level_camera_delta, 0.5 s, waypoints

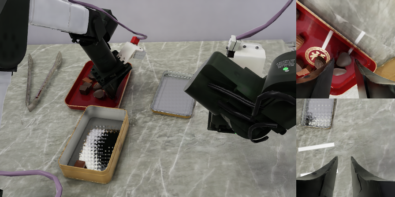R 151 377 352, 13 58 81, 99 -1 -15, 27. L -124 488 568, 30 94 18, 53 -1 -85, 46. Camera 516, -1 68 73, 100 2 0

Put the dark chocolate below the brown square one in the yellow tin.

R500500500500500500499 L499505501499500501487
